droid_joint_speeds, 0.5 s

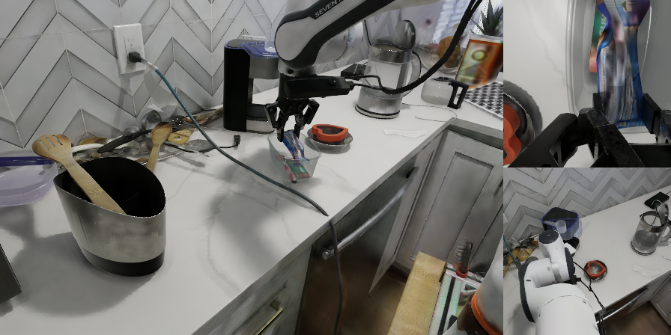R joints 3 0 -22 -125 -1 130 17, 520 -184 77, 4 -5 -100, 58 81 -2, 40. Camera 158 514 455, 48 -71 -52, -81 -58 5

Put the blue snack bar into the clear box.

[0.00, 0.05, 0.00, -0.04, 0.02, 0.08, -0.02, 0.98]
